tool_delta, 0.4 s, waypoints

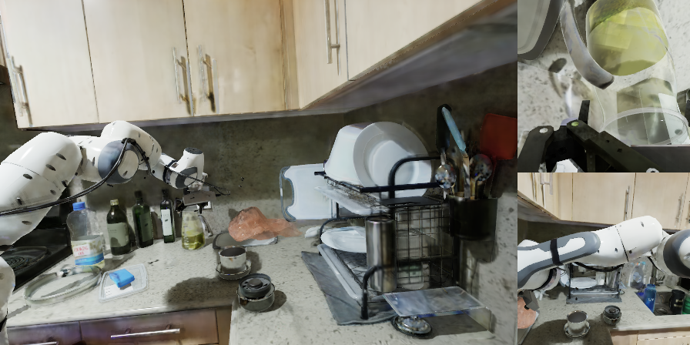R -341 312 1233, -24 87 43, -88 0 -48, 88. Camera 467, -1 11 99, 100 7 0

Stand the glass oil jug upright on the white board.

R500501500500500500460
